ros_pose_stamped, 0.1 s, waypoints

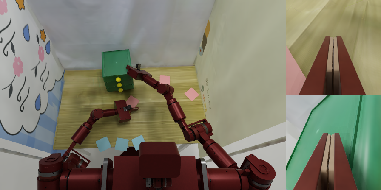R 651 128 232, 66 68 -31, 30 -62 -73, 0. L 449 80 26, 27 -89 -37, -95 -31 5, 0. Camera -1 53 1313, 40 -1 -92, 0 -100 1
right_pose: {position: {x: 0.6510, y: 0.1281, z: 0.2321}, orientation: {x: -0.809, y: 0.028, z: -0.392, w: 0.437}}
right_gripper: {position: 0.0000}
left_pose: {position: {x: 0.4494, y: 0.0804, z: 0.0258}, orientation: {x: 0.680, y: -0.473, z: 0.441, w: 0.346}}
left_gripper: {position: 0.0000}

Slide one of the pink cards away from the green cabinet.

right_pose: {position: {x: 0.6513, y: 0.1282, z: 0.2321}, orientation: {x: -0.809, y: 0.027, z: -0.394, w: 0.436}}
left_pose: {position: {x: 0.4837, y: 0.0993, z: 0.0238}, orientation: {x: 0.701, y: -0.444, z: 0.451, w: 0.327}}
